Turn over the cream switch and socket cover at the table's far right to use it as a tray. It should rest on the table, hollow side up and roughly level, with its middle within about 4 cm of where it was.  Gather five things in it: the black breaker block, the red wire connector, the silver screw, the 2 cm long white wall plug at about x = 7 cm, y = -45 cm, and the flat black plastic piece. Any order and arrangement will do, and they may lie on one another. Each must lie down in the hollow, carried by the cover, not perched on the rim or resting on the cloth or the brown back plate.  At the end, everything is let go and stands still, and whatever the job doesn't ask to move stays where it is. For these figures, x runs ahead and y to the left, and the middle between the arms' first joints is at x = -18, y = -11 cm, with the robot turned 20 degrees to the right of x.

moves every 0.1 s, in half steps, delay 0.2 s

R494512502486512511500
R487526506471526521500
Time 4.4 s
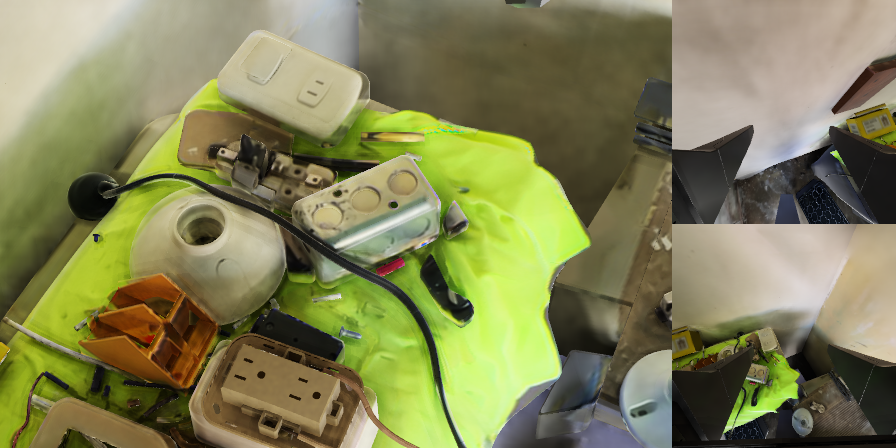C558 R523629396447563557575503566086 L375631254441560554569503572087

R481538507455540531500
R476544508450546534500
R470554509440558540500
R468564509432570545500
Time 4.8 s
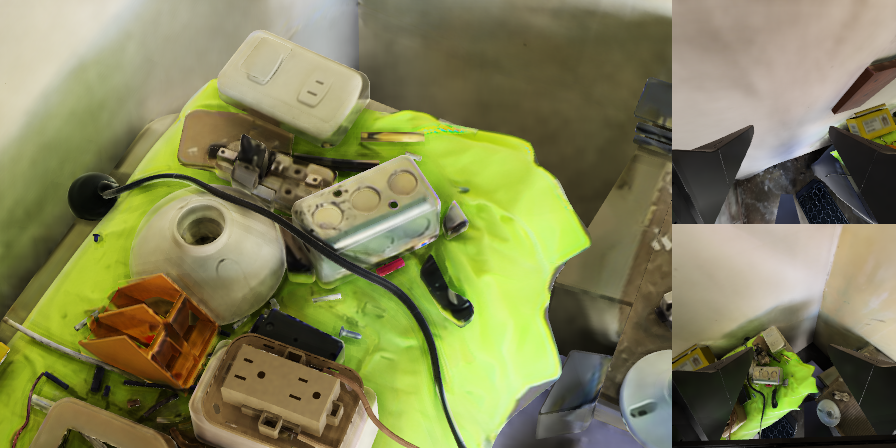C558 R522636397449567554584526547086 L375631254441560554569503572086

R466566510427578546500
R464566511426580544500
R464566511427582541500
R465566512429584538500
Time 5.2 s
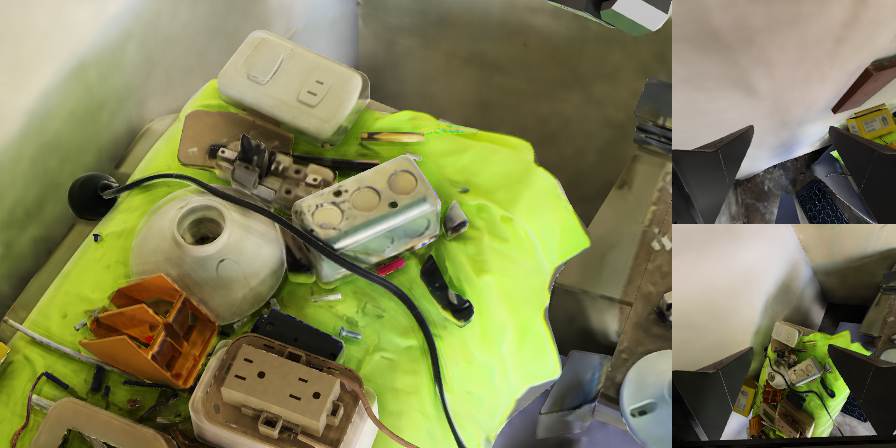C558 R518650399454575547579559483086 L375631254441560554569503572086

R464566511429588533500
R464566511429590530500
R464564511433590526500
R467564511434590523500
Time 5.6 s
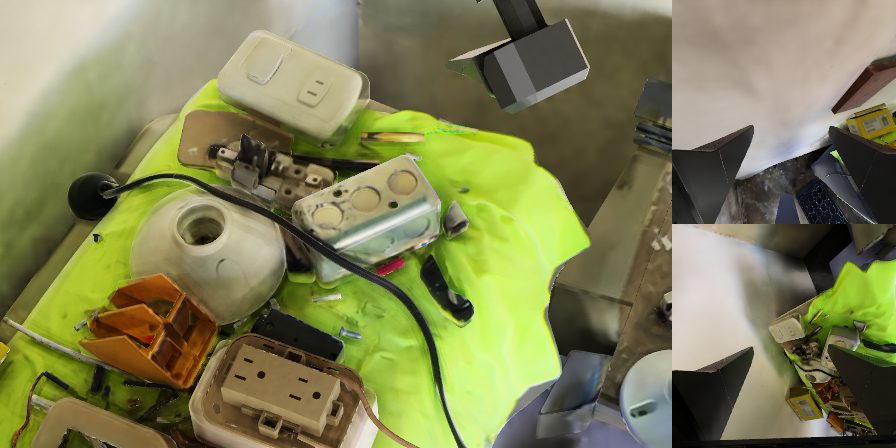C558 R512666399460585535532549419086 L375631254441560554569503572086

R470554509444578516500
R474546507454566513500
R480536506463552509500
R482530505469544508500
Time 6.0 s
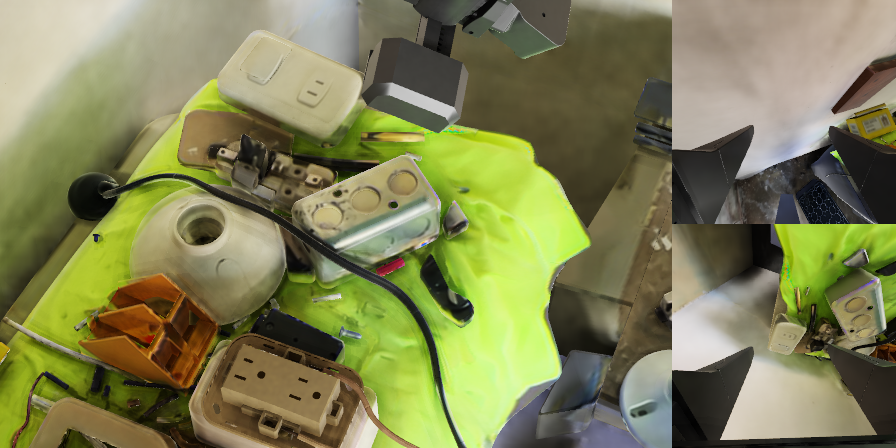C558 R505678398465591522472512405086 L375631254441560554569503572086

R489516505483526503500
R497506502494510502500
hold
hold
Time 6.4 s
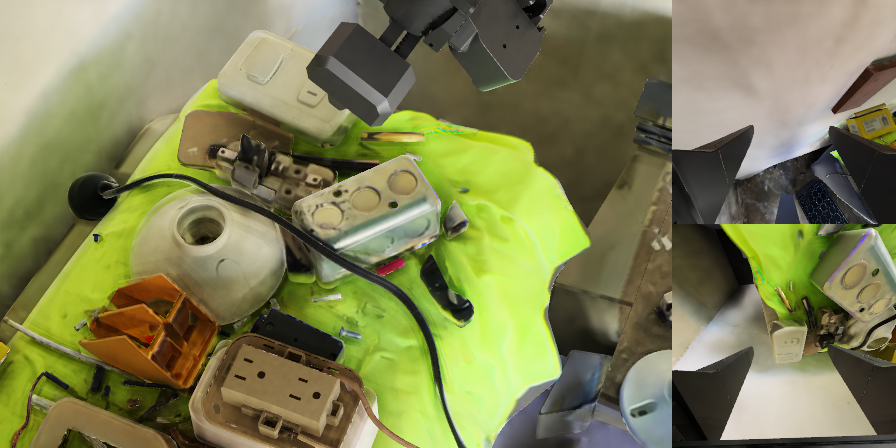C558 R502683398467593515448495414086 L375631254441560554569503572086

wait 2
R490522504500500500495
R483548506500500500495
R476560508
R476562508
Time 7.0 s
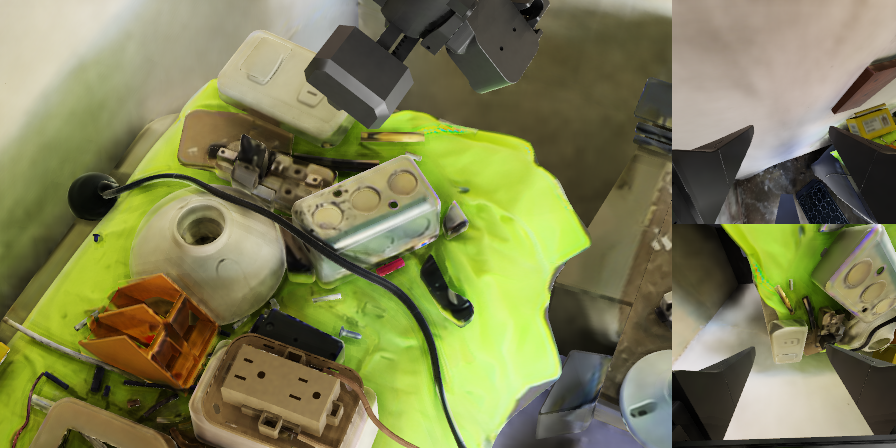C558 R501685399466593515449495414080 L375631254441560554569503572086

R479550508
R481544507
R489522505500500500495
R496508500500500500495
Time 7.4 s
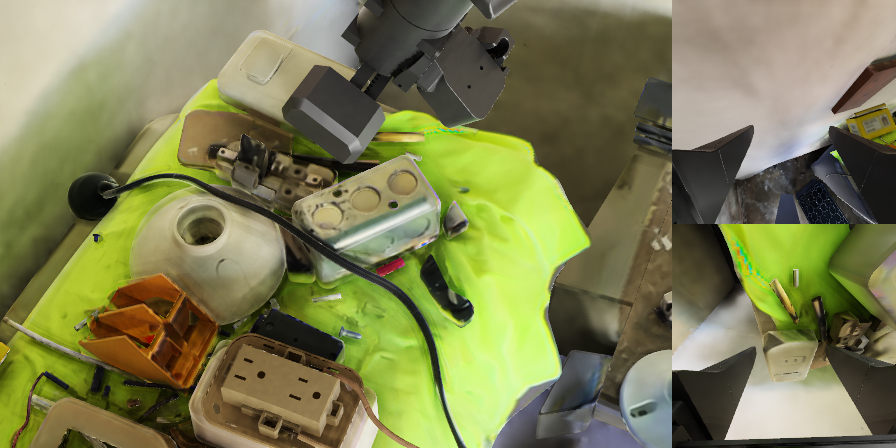C558 R497697400466593515449495414081 L375631254441560554569503572086

R500498500501500502495
R500500500500500500495
R501500502500500500495
R498498501500500500495
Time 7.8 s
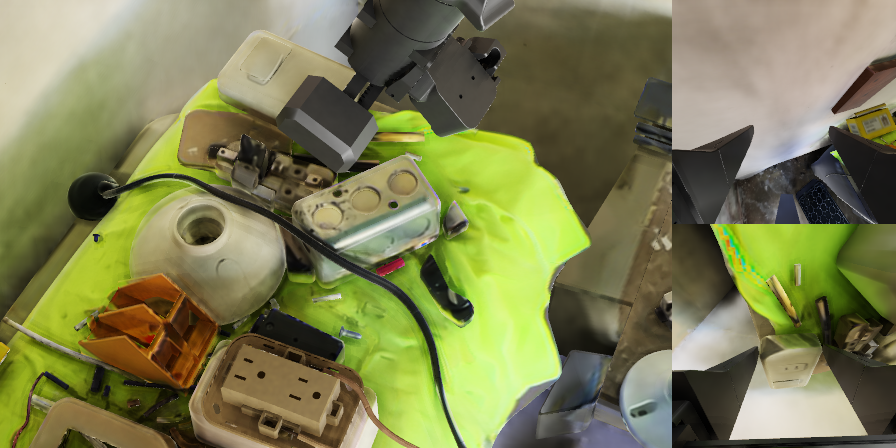C558 R496699400466593515449495414071 L375631254441560554569503572086

R500500500500500500495
R500500500500500500495
R500500500500500500495
R500502500500500500495
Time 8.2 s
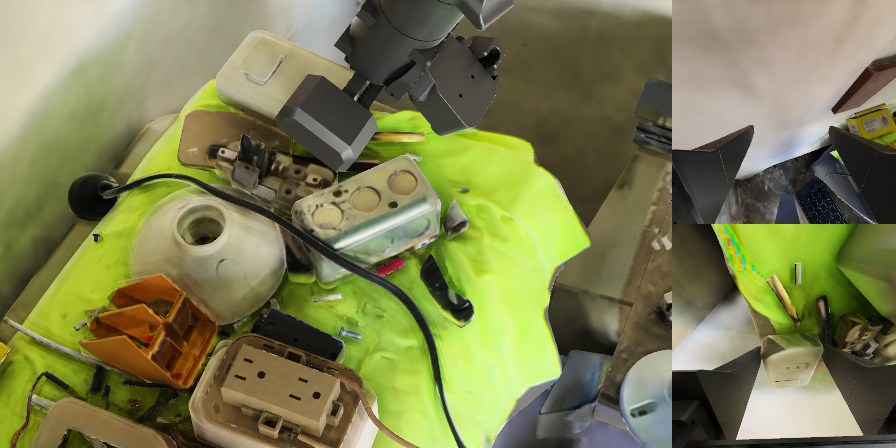C558 R496699401466593515449495414066 L375631254441560554569503572086

R502500499500500500495
R500500500500500500509
R500480500506494501500
R498458501510486501500
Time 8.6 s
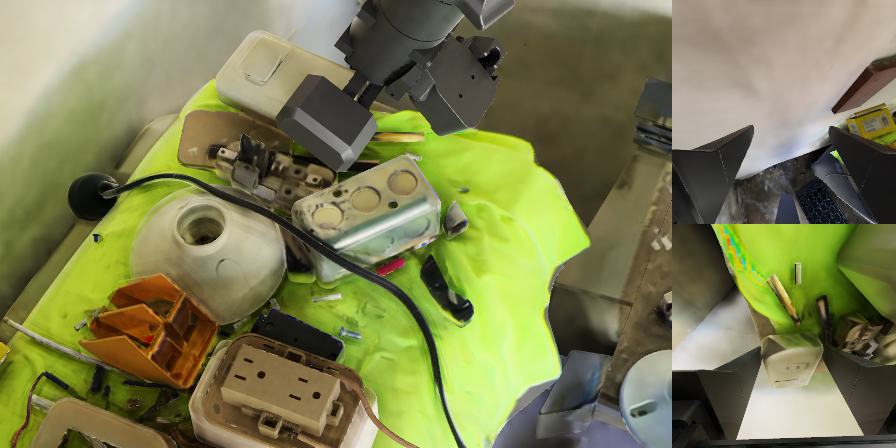C558 R496699401466593515449495414066 L375631254441560554569503572086

R494448506531458504500
R490446511549436507500
R489450512564420504500
R487446513573416504500
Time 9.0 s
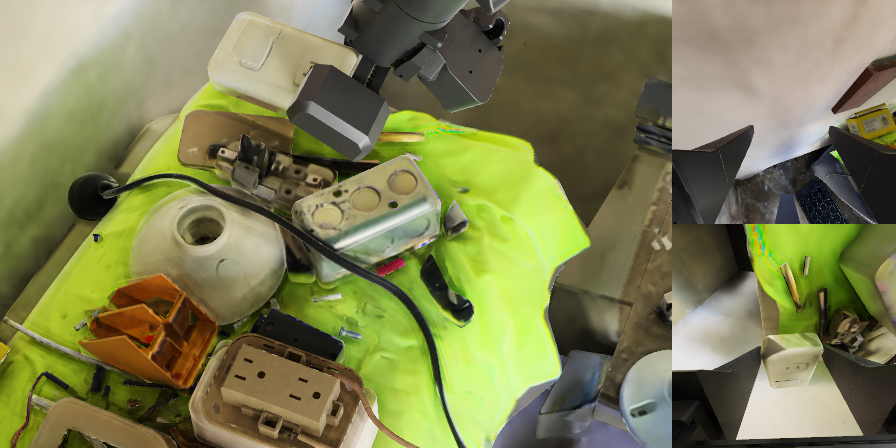C558 R496692402461590520466506406066 L375631254441560554569503572086

R487448513581418501500
R485452514586420498500
R487458513590426493500
R488464515593430491500
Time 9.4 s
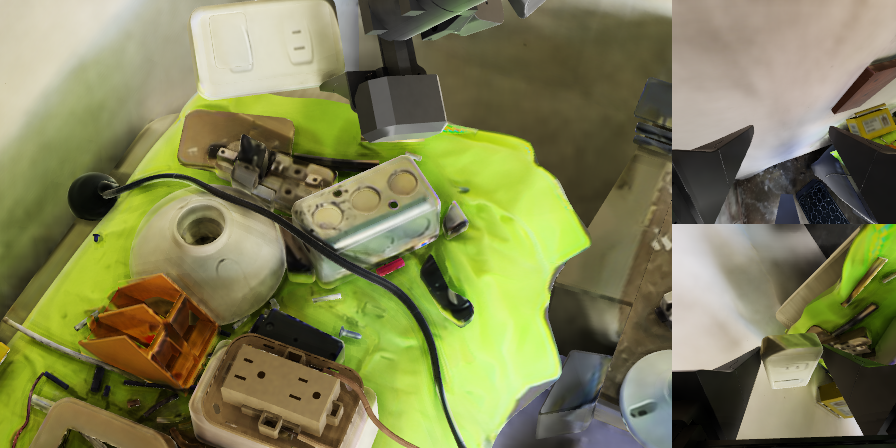C558 R494683408443575534521553417066 L375631254441560554569503572086

R487470513598436490500
R487476513600442489500
R487482513602448485500
R488486510605452483500
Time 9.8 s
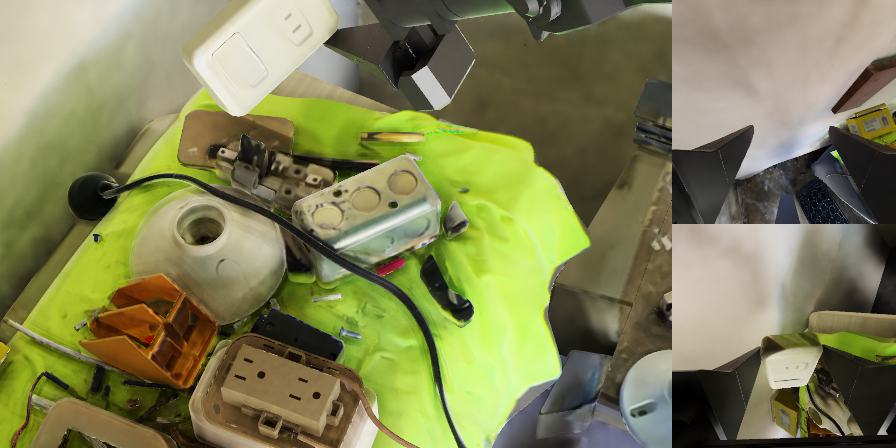C558 R490675413428554543552584483066 L375631254441560554569503572086

R489498512608460479500
R489506512609466481500
R489516512606474480500
R490520511601480481500
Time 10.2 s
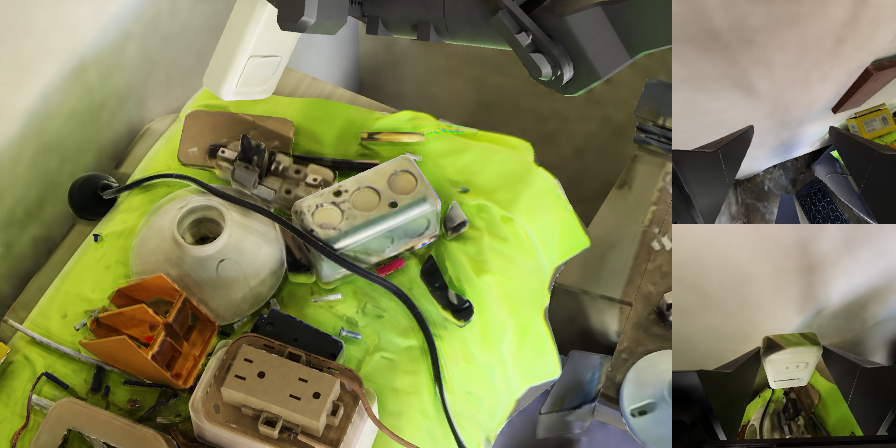C558 R486671416417531547555561557066 L375631254441560554569503572086

R493524507575488484500
R496522505552494489500
R504526500521498489500
R512530497501500487500
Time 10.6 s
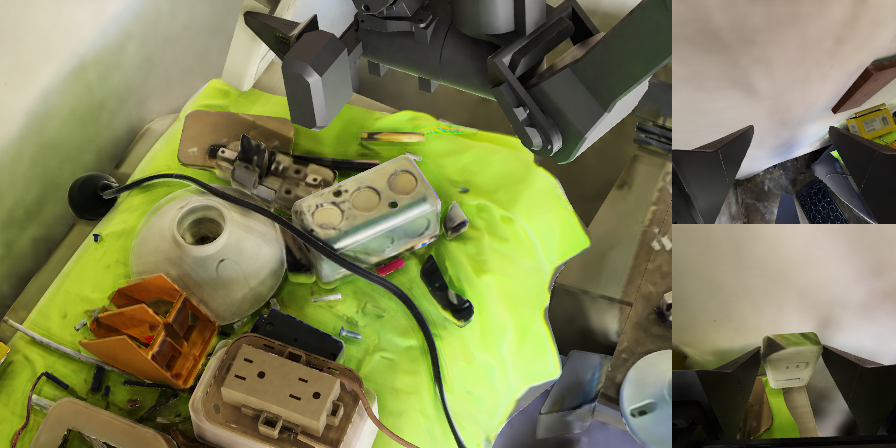C558 R483674416413512548549509587066 L375631254441560554569503572086

R523534488484500470500
R534540483474500455500
R539546480469500446500
R538550478470500448500
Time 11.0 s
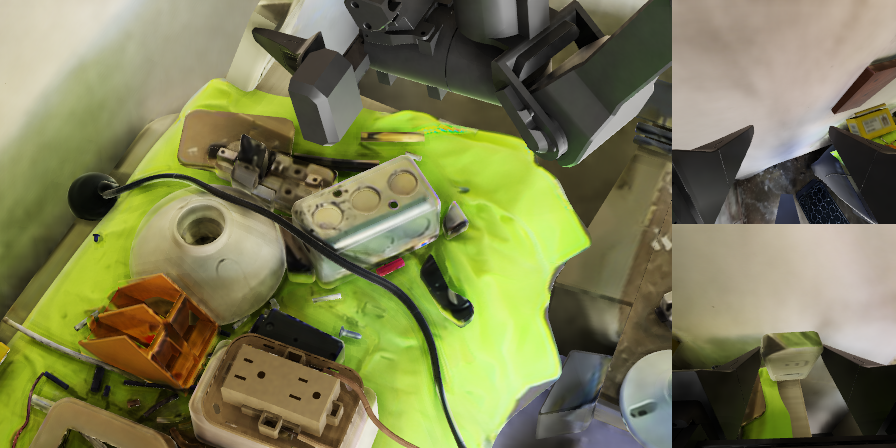C558 R485676415414523546548502588066 L375631254441560554569503572086

R535554480471502447500
R532546482472500449500
R525546487470500445500
R524550490469500444500
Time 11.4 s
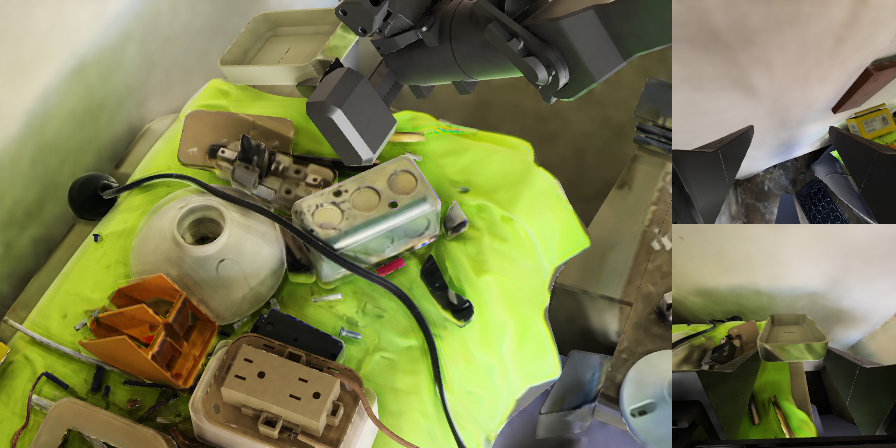C558 R492688411431562537549503587066 L375631254441560554569503572086

R513536494473500453500
R505522497480502465500
R502510499491500482500
R500502500498500494500
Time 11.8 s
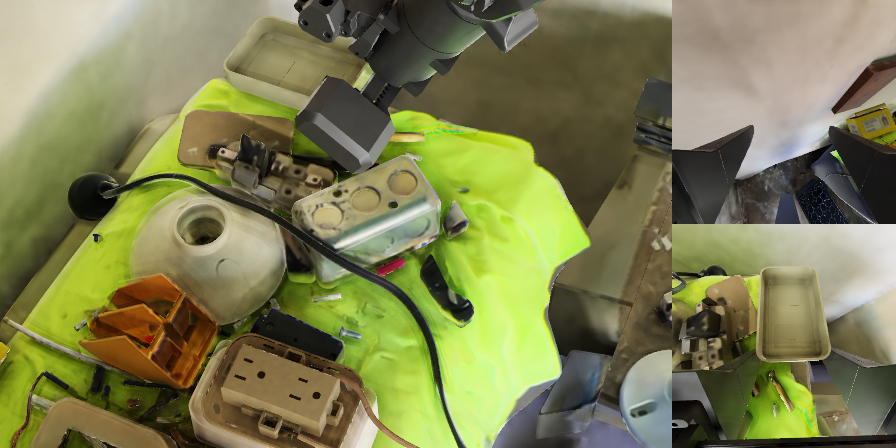C558 R495697409457588522550503587066 L375631254441560554569503572086

hold
hold
hold
R501500502500500500514
R499500503500500500510
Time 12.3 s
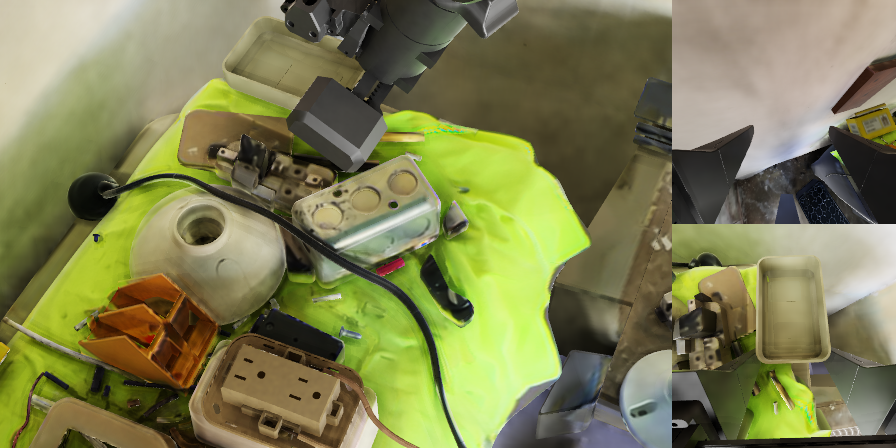C558 R495698409462590519550503587066 L375631254441560554569503572086

R500470500
R500442500
R517436456492516495495
R533442418486532492495
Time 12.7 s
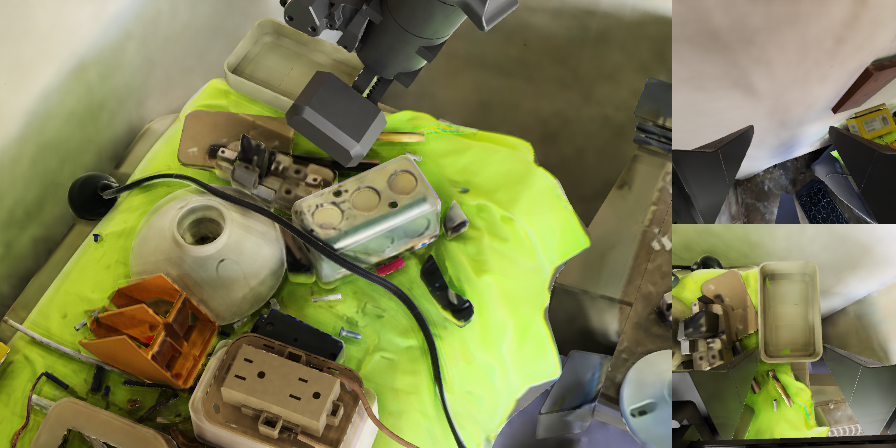C558 R495695409462590519550503587073 L375631254441560554569503572086

R548464382480546487495
R554480372479550485495
R555498366483552485495
R553508370485552484495
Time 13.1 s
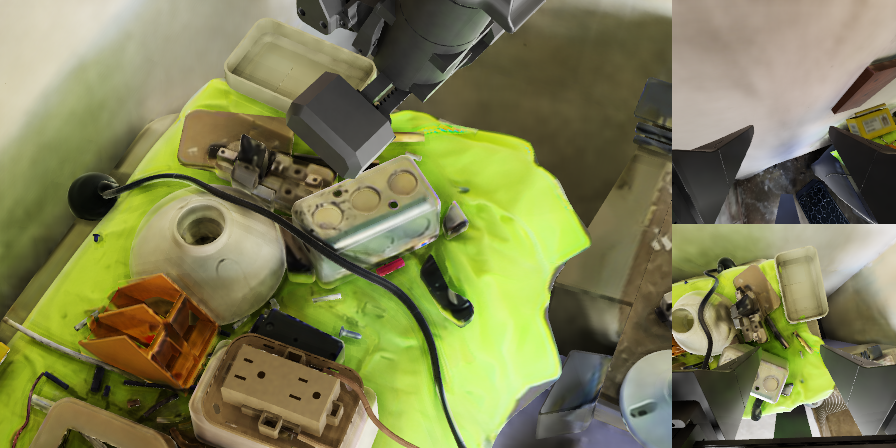C558 R502684393472594519568506573063 L375631254441560554569503572086

R541514401490540488495
R530516427492530491495
R516512466497514495495
R505504490499504498495
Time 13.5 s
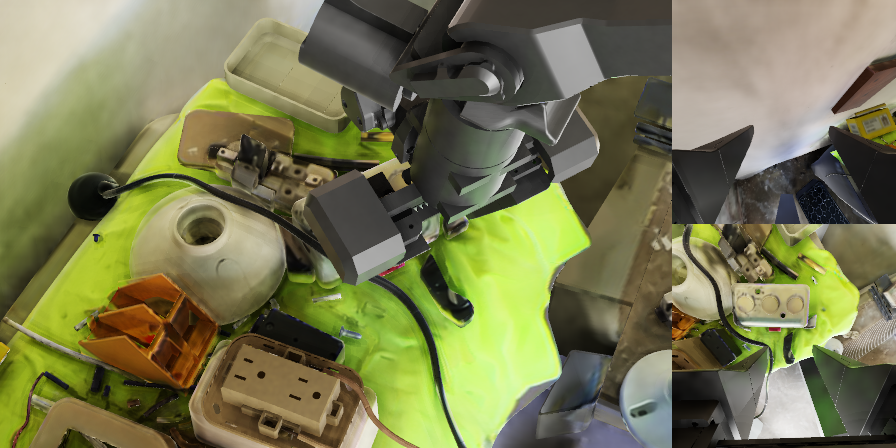C558 R512685370487598517588503547053 L375631254441560554569503572086

R501500502500502500495
R500500500500500500495
R500500500500500500495
R500500500500500500495
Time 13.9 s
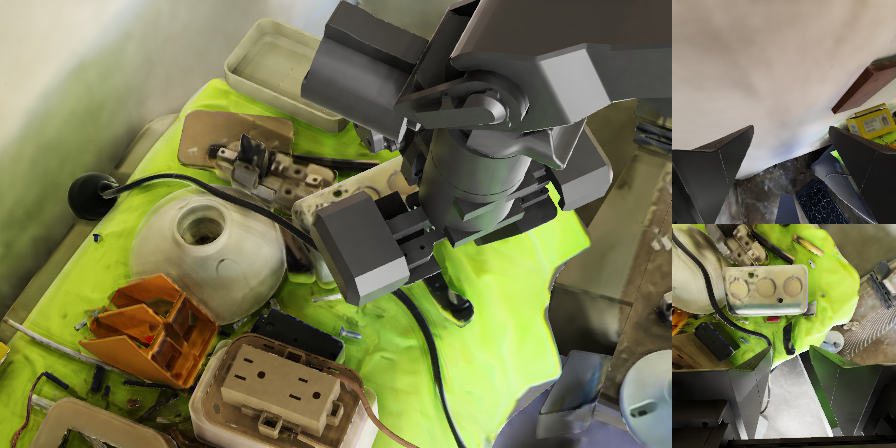C558 R513686367490598517590502543039 L375631254441560554569503572086

R500502500500500500495
hold
R502500499500500500495
R500500500500500500495
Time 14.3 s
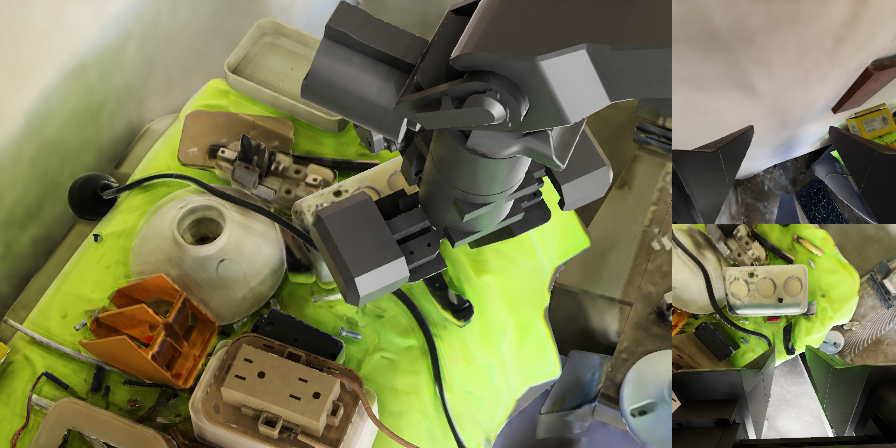C558 R513686367490598517590502543035 L375631254441560554569503572086

hold
hold
hold
hold
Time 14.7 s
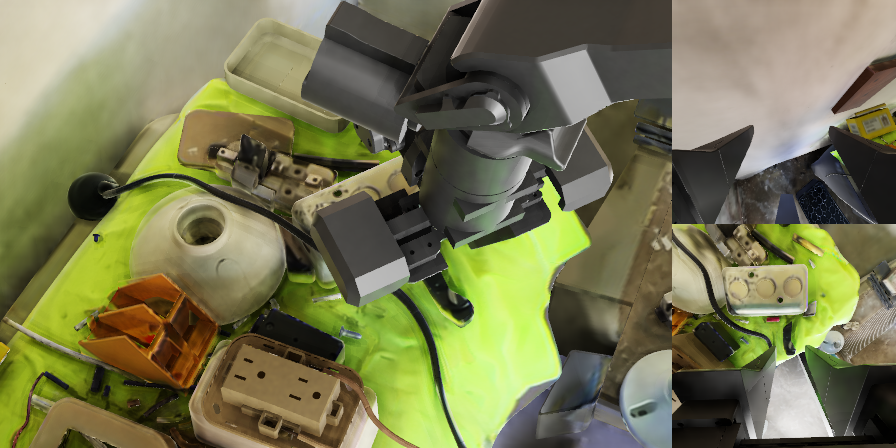C558 R513686367489598517590502543032 L375631254441560554569503572086

hold
R499520503498500501496
R496538505497500502500
R494552506
R494554506
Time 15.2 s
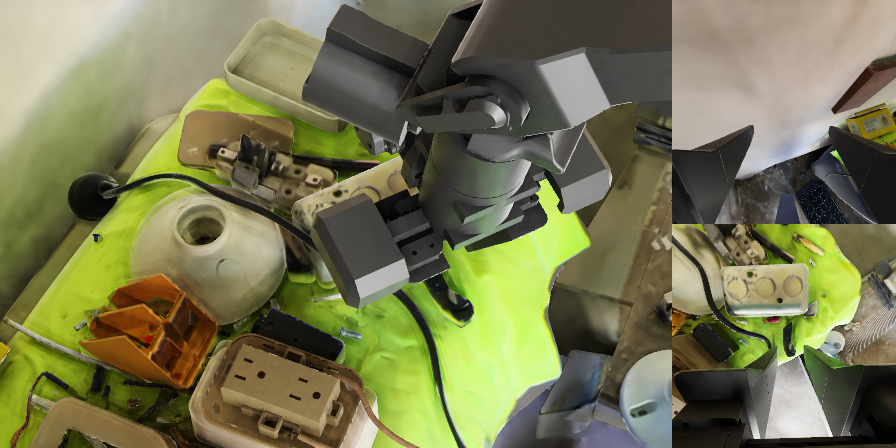C558 R513688368489598517590503543026 L375631254441560554569503572086

R497544507
R498532504
R498518504
R499514503
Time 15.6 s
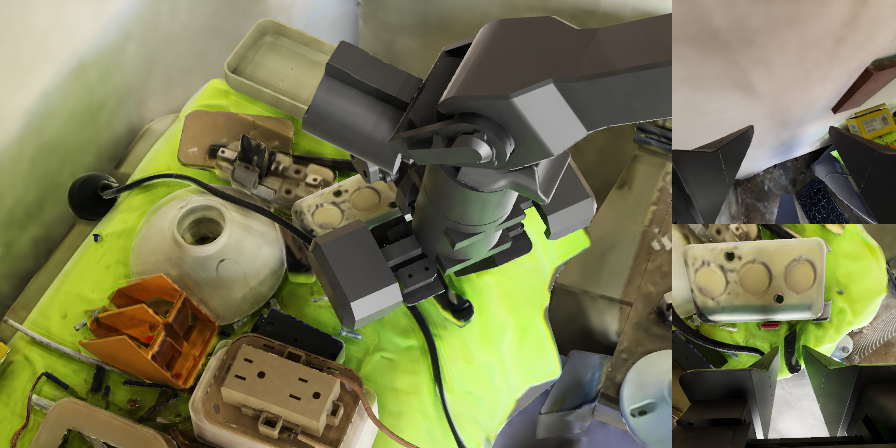C558 R512698369489598516590504543026 L375631254441560554569503572086

R498506501500500500495
R500502500500500500495
R502502499499500498492
R502502499497500499492
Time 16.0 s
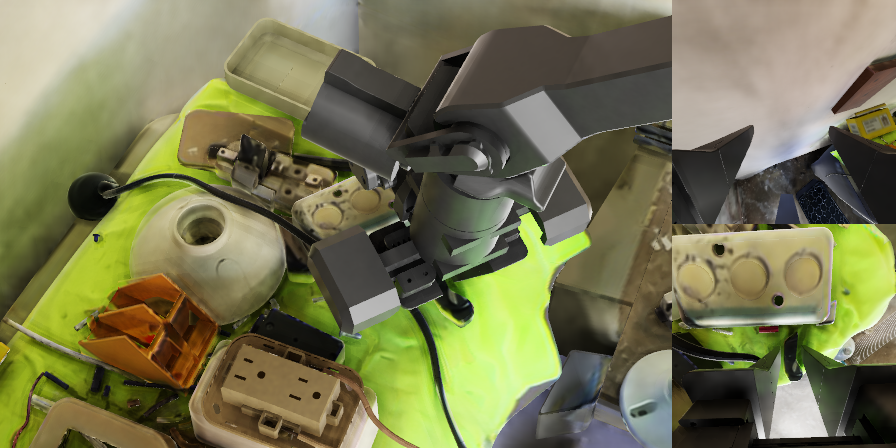C558 R512700369489598516590504543021 L375631254441560554569503572086

R500500500500500500495
R502500499500500500493
R499502498500500500495
R500500500500500500495
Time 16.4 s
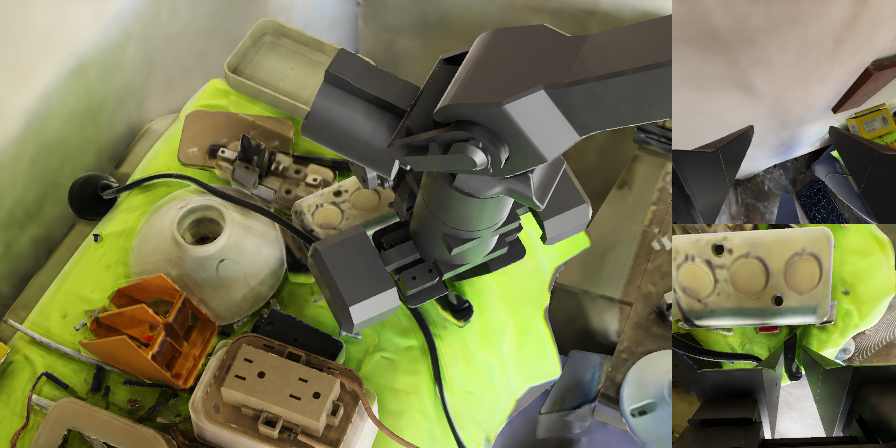C558 R512700369489598516590504543017 L375631254441560554569503572086

R500500500500500500506
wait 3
R502478496
R506456494
R504424491
R505408490
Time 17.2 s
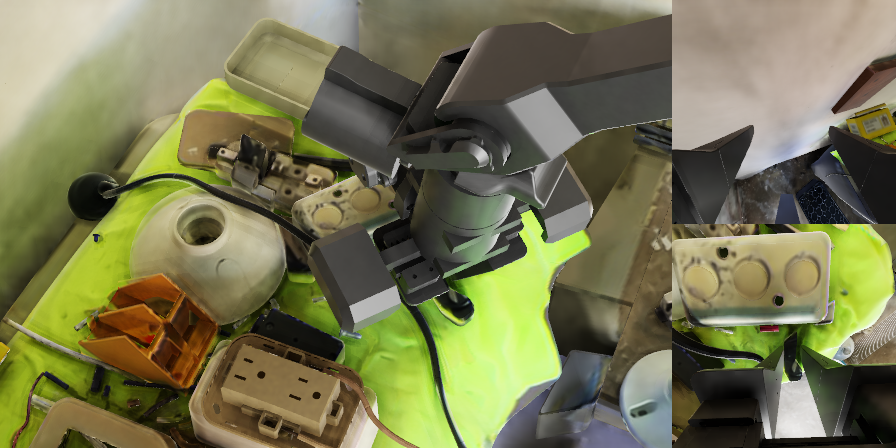C558 R512698369489598516590504543017 L375631254441560554569503572086

R487412520504494500500
R472428549506486498500
R453468584511480498500
R444500602512476497500
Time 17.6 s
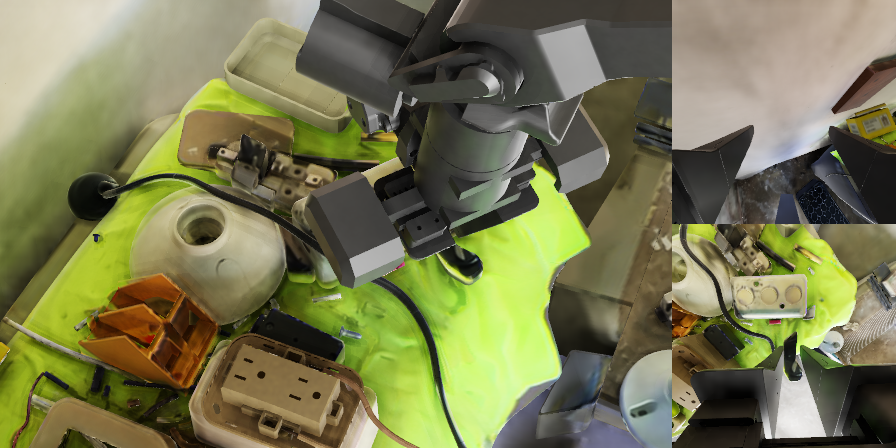C558 R511681370489598516589503545017 L375631254441560554569503572086

R439518609514476496500
R437518611514476496500
R439516609516476495500
R439516609516476495500
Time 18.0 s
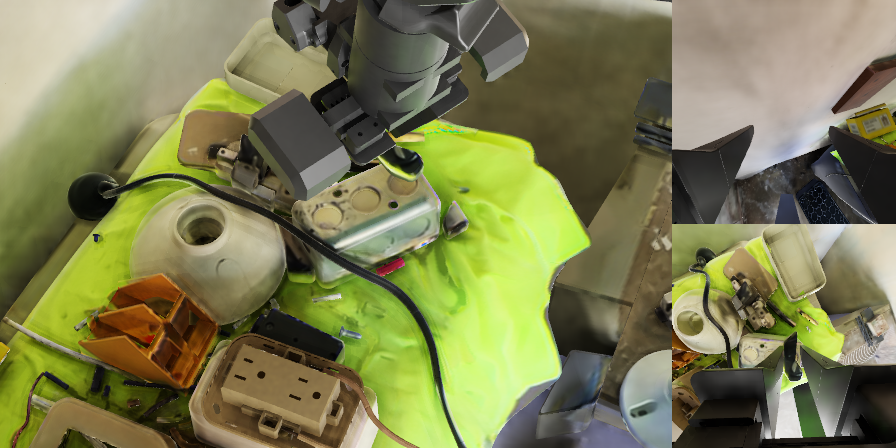C558 R500681390488597521581497559017 L375631254441560554569503572086

R441514606513476494500
R443514600513478494500
R456512577510484496500
R469508555508488497500
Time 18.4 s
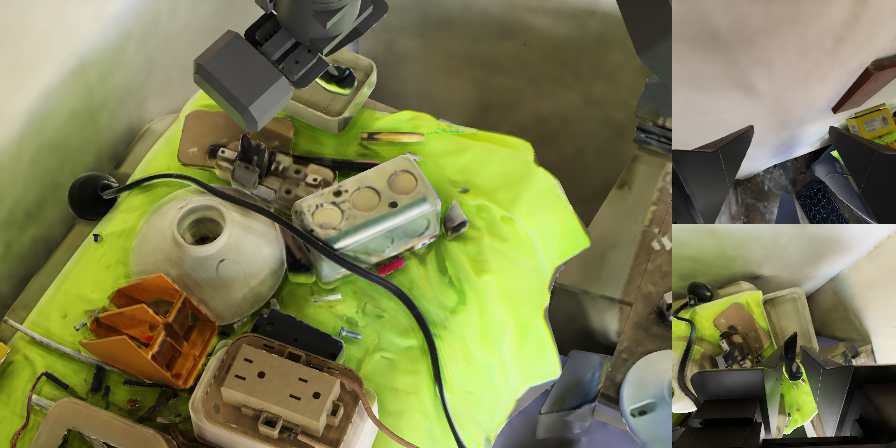C558 R487686411488595528569488571017 L375631254441560554569503572086

R484502527503494498500
R495498508
hold
hold
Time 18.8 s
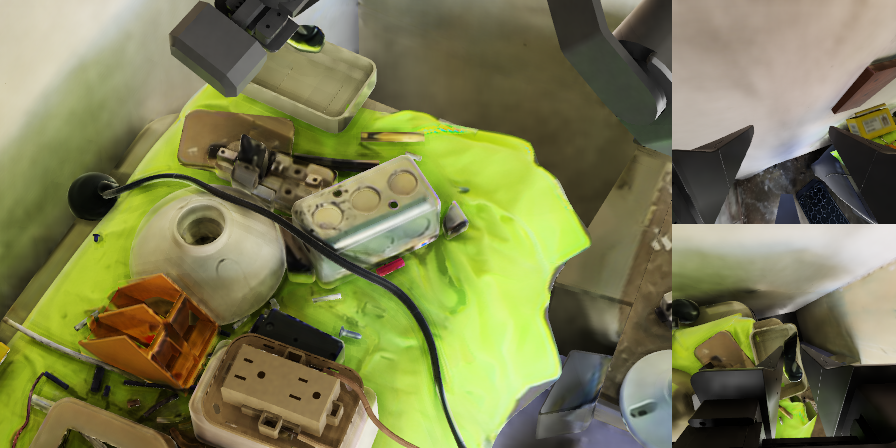C558 R482688421488595530564484575017 L375631254441560554569503572086

hold
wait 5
R498520501
R498540501
R498542501
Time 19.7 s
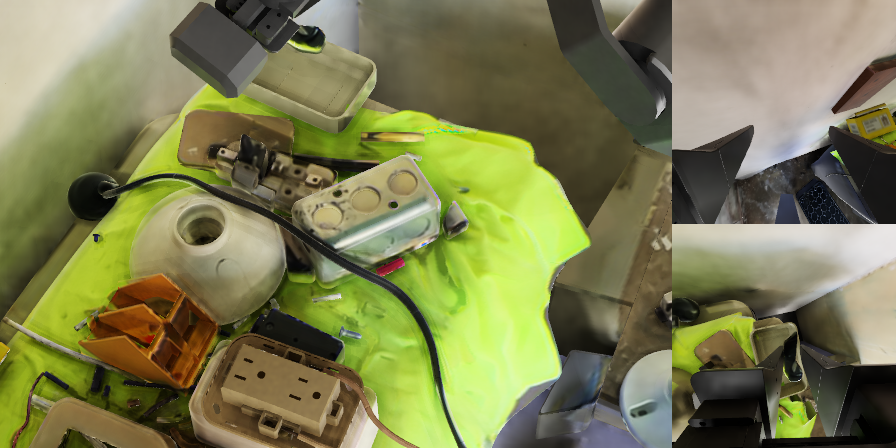C558 R482688420488595530564484575017 L375631254441560554569503572086

R500532500
R500514500500500500514
R502508499500500500505
hold
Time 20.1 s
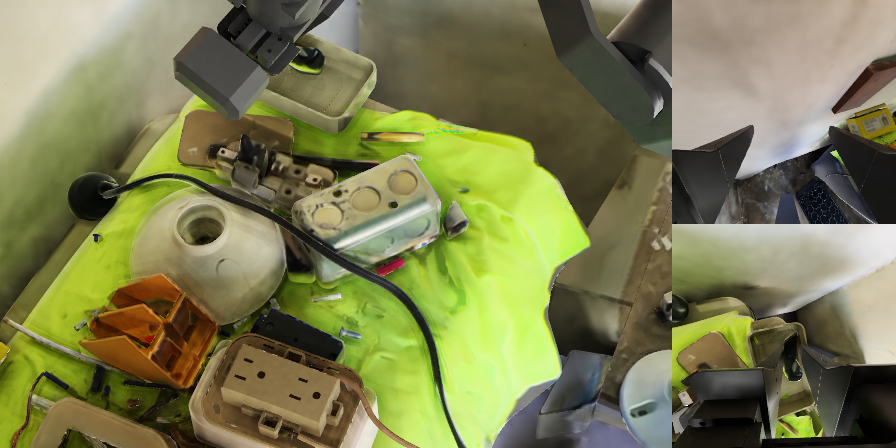C558 R482695421488595530564484575019 L375631254441560554569503572086

R500500500500500500494
R500500500500500500506
hold
hold
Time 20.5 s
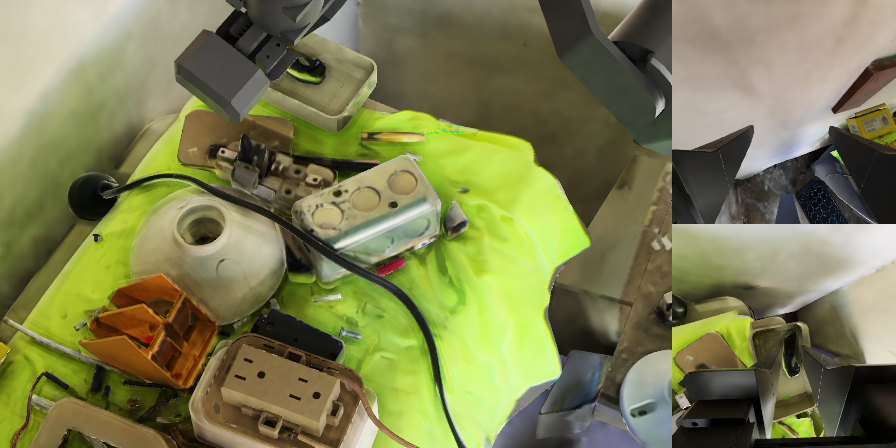C558 R482695421488594531564484575022 L375631254441560554569503572086

hold
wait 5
R500476500
R500454500
R504452457490522506509
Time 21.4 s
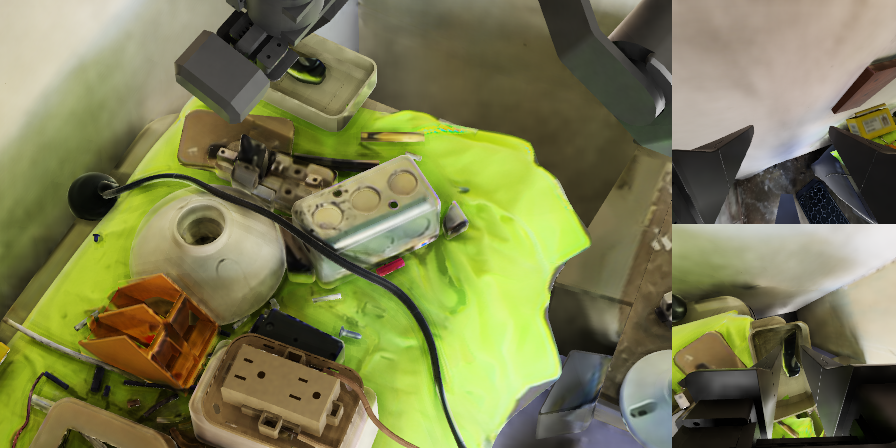C558 R482695421488594531564484575021 L375631254441560554569503572086

R508462415480544513509
R507474384472560515516
R509480376467564516510
R513480374468566513518
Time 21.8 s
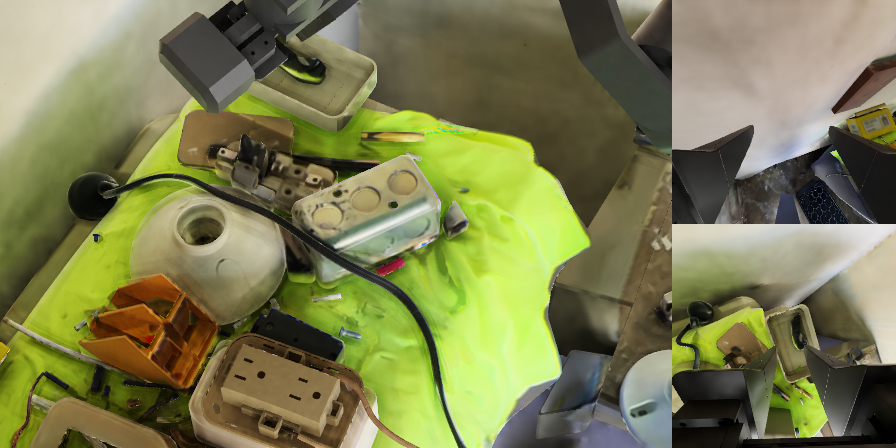C558 R483686410489596526578493562033 L375631254441560554569503572086

R513480374469568510510
R512486372468568506518
R510492370469570503509
R510504378471566502516
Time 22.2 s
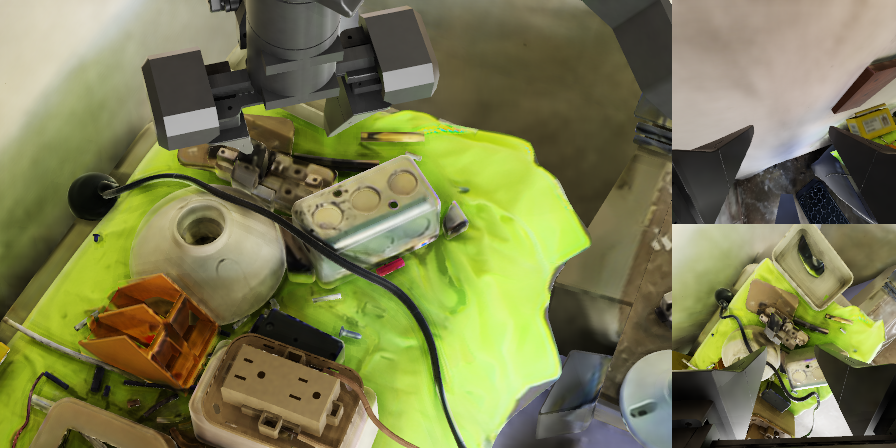C558 R487682386490599512598508519056 L375631254441560554569503572086

R510516385471564499509
R507516410477546498511
R505512437486534497500
R502504470493516500500
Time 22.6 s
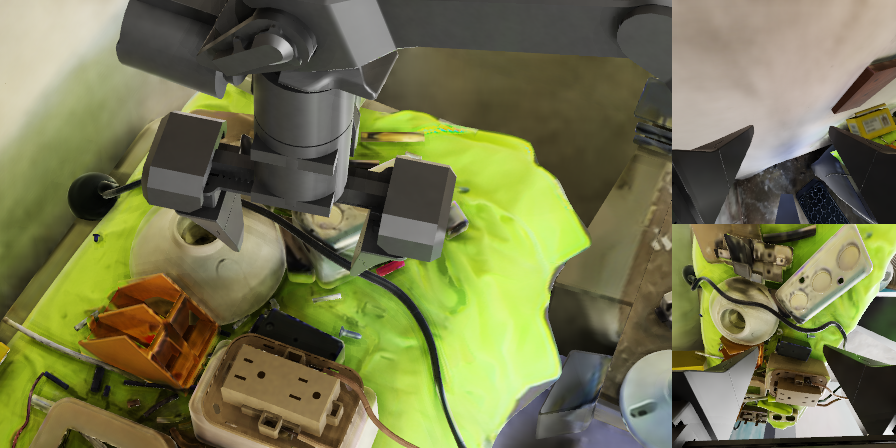C558 R490684362491600498596508473075 L375631254441560554569503572086

R501502490
hold
hold
hold
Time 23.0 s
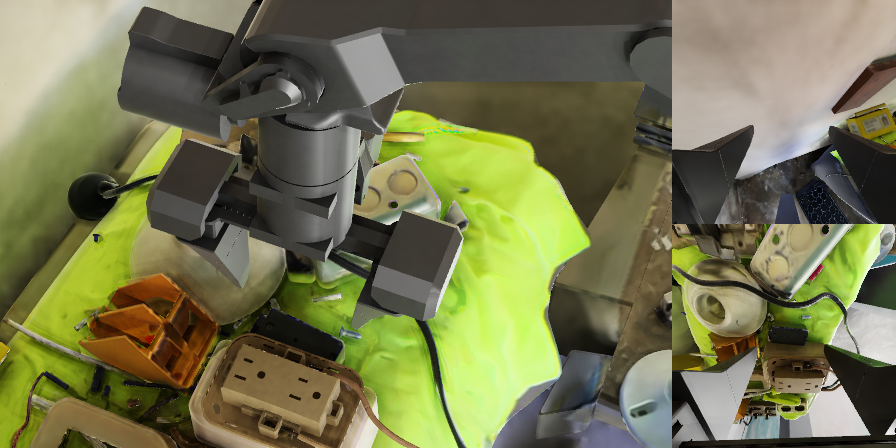C558 R491685356492600495592506462078 L375631254441560554569503572086

hold
R499520498
R495538496
R494550494
R495552496
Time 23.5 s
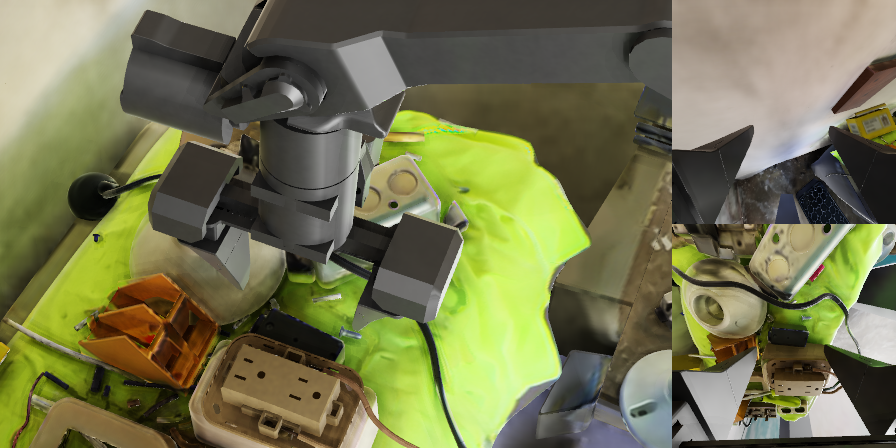C558 R491687356491600495592506462078 L375631254441560554569503572086

R498544497498502501500
R498532497
R499520498
R499512498
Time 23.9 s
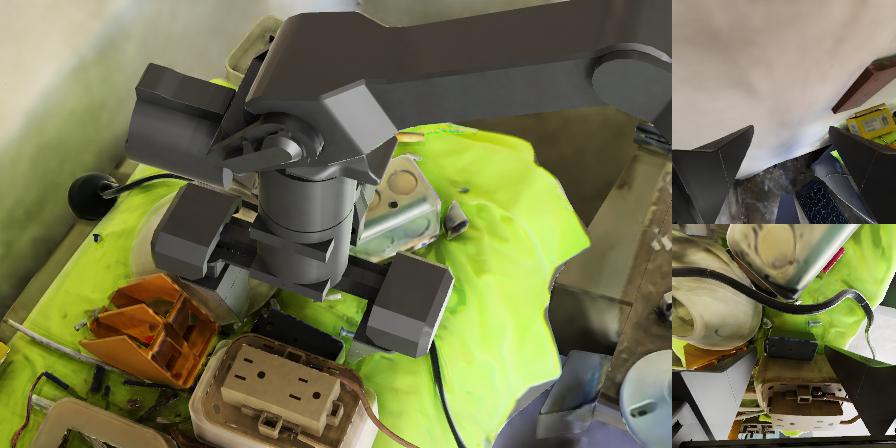C558 R490696355491599495592507462078 L375631254441560554569503572086

R499506498500500500495
R502502499500500500495
R502500499500500500490
R501500502500500500490
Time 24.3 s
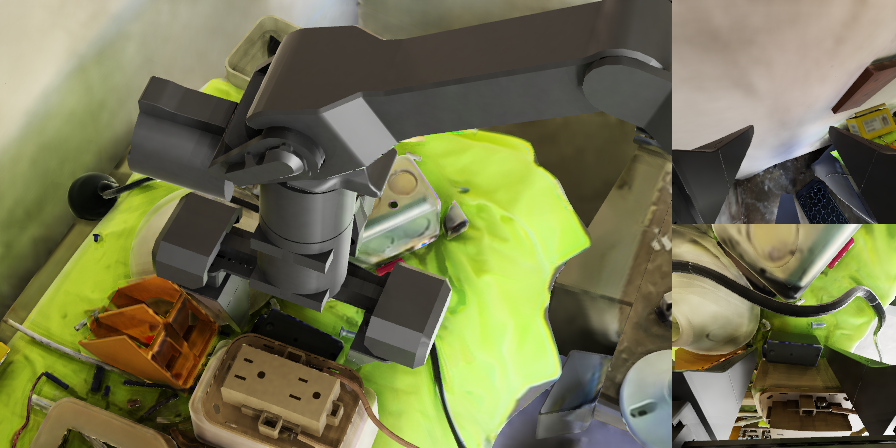C558 R490698355490599494592507462073 L375631254441560554569503572086

R500500500500500500495
R500500500500500500490
R500500500500500500495
R500500500500500500495
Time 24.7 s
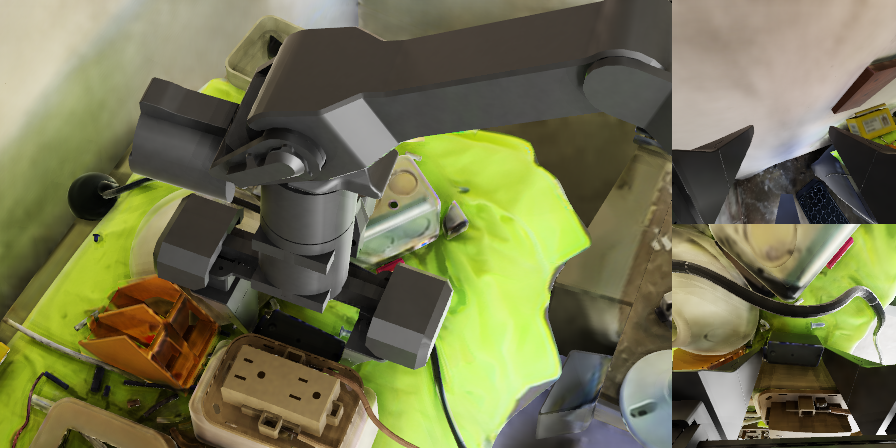C558 R490698354490599494592507462065 L375631254441560554569503572086

R500500500500500500490
R500500500500500500495
R500500500500500500495
R500500500500500500495
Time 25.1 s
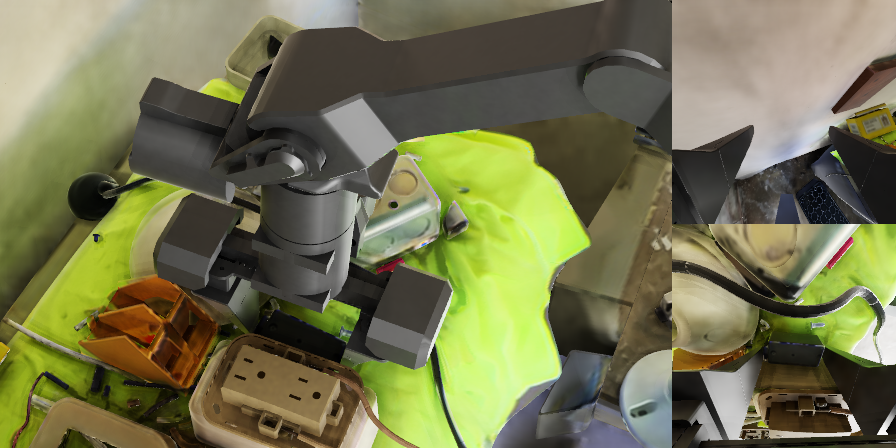C558 R490698355490599494592507462063 L375631254441560554569503572086

R504476507500500500505
R509456514
R512426526
R518412532
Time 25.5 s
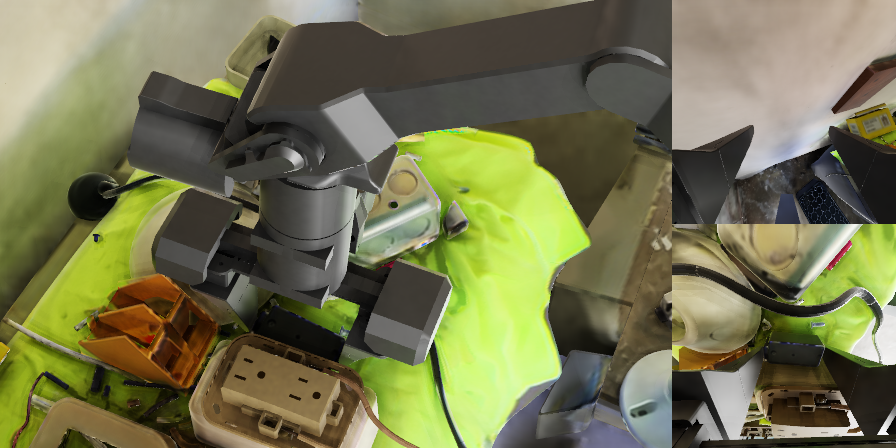C558 R490696355490599495592507461063 L375631254441560554569503572086

R511420559506500501500
R507438586509502504500
R495474612511504507500
R489506625513504509500
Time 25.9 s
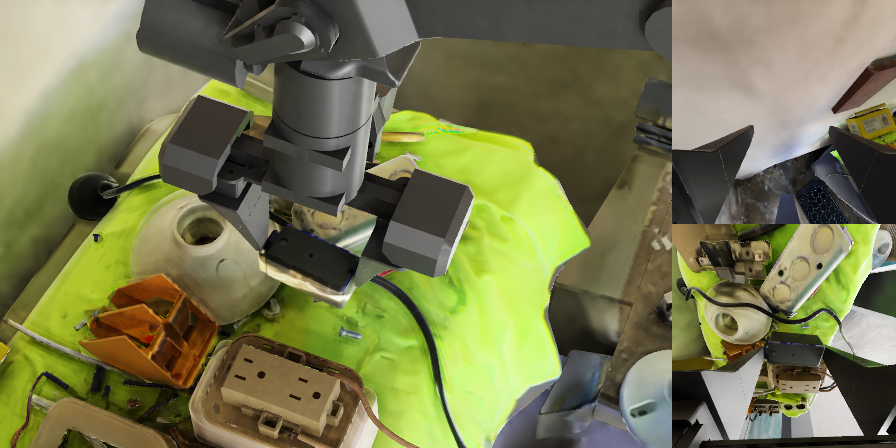C558 R493680364489599496592508461063 L375631254441560554569503572086

R485522630515504509500
R486522632515504509500
R485518626515504509500
R485520623514504508500
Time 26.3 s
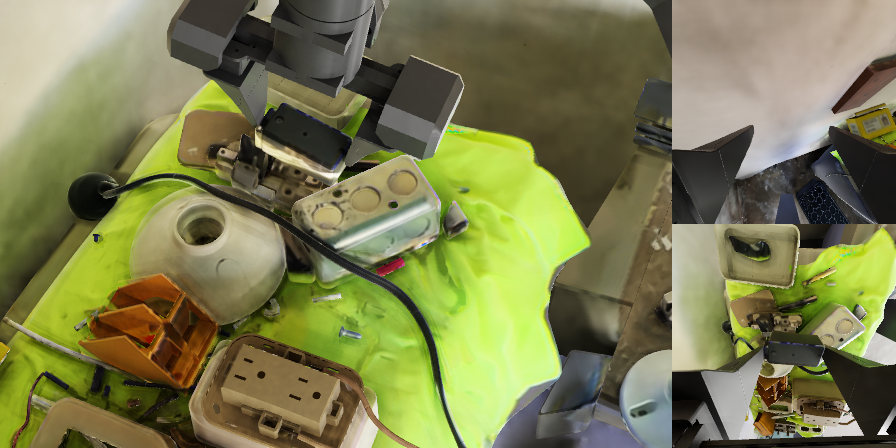C558 R491681389484599505590517460063 L375631254441560554569503572086

R489514595511504507500
R492510566508502505500
R496504531
R499502510
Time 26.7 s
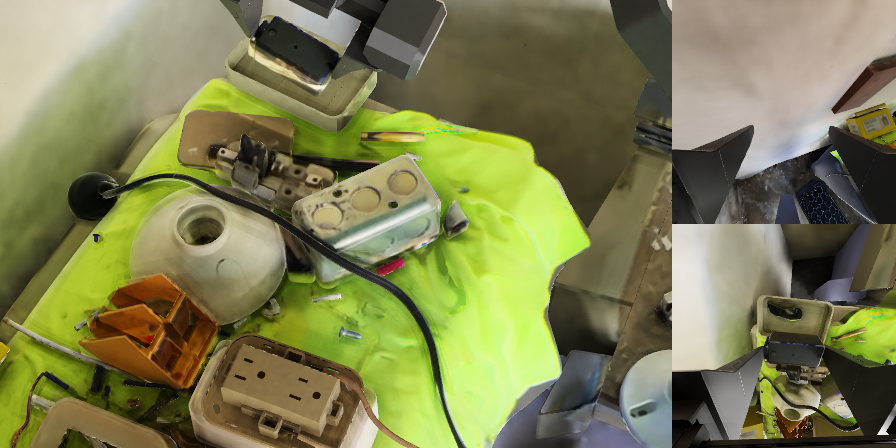C558 R489685410479597514588525459063 L375631254441560554569503572086

hold
hold
hold
hold
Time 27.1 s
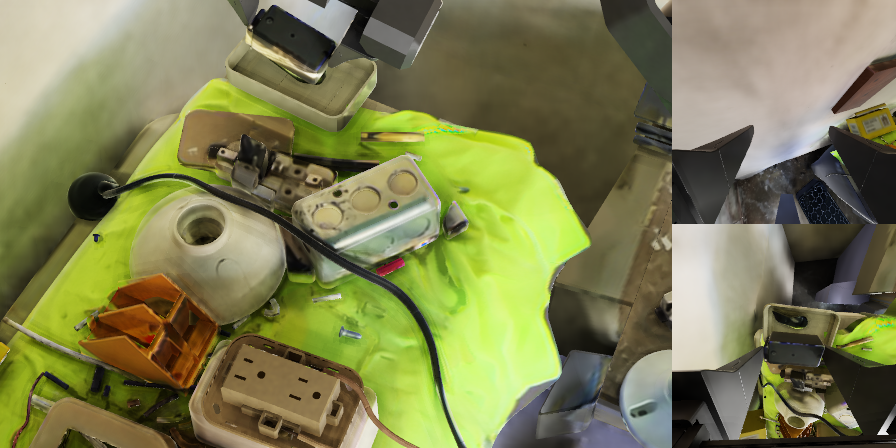C558 R488685412479597514588526459063 L375631254441560554569503572086

R499524503
R497548507
R497548507
R499536503
R499516498500500500514
R499506498500500500508
